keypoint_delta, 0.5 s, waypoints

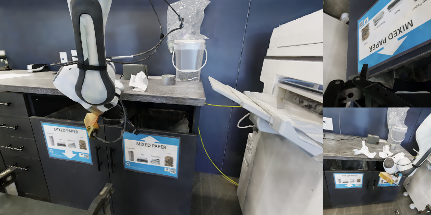R -112 304 624, 57 72 40, -51 -8 86, 88. Camera 162, 1 31 95, 100 -2 0

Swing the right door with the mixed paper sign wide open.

R535520559501499501501500500
